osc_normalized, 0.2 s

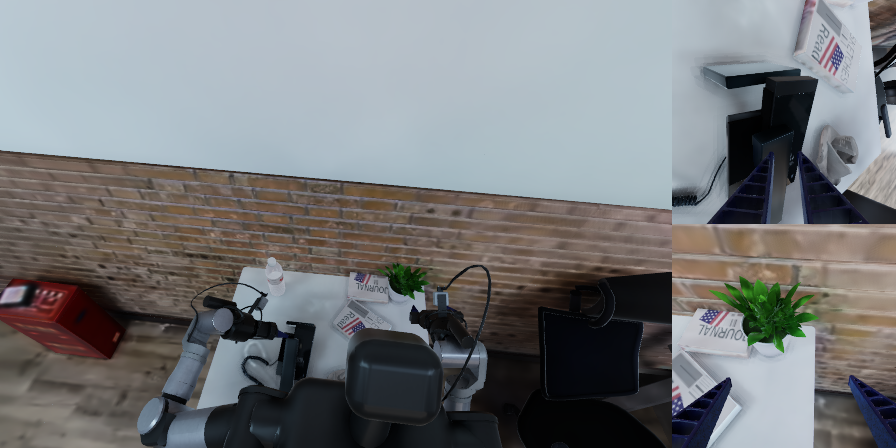R 445 -232 229, 82 9 -56, 12 -99 2, 103. L 327 260 138, 26 -65 -71, -17 -76 63, 23. Camera -109 65 1265, 65 4 -76, 10 -100 3

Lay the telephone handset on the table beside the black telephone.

[0.000, 0.000, 0.000, 0.000, 0.000, 0.000, -1.00, -0.118, -0.036, -0.016, 0.272, 0.088, 0.058, 0.28]
